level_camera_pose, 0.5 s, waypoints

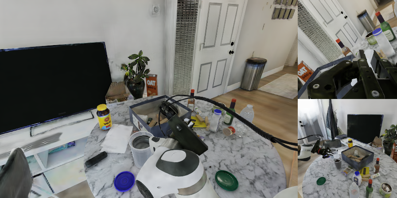R 168 384 502, 55 1 83, 66 60 -45, 15. Camera 589, -1 46 89, 100 3 0
R542596375555501583566560455015

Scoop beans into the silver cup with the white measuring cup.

R542596375555502583566560455000
